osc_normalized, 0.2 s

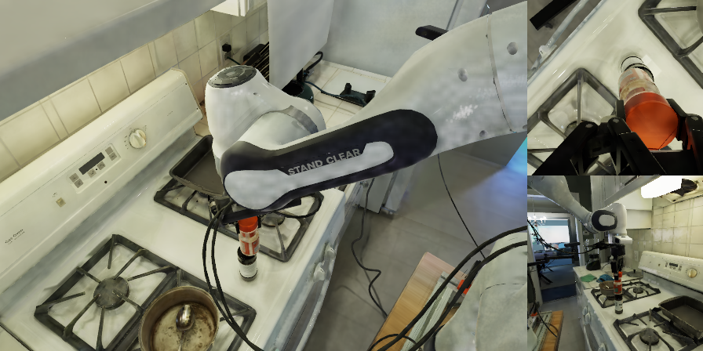R 453 87 201, -3 -2 -100, 55 83 -3, 43. Camera 158 390 781, 45 -54 -71, -76 -64 1

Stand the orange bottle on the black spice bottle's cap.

[0.000, 0.000, 0.000, 0.000, 0.000, 0.000, 0.93]
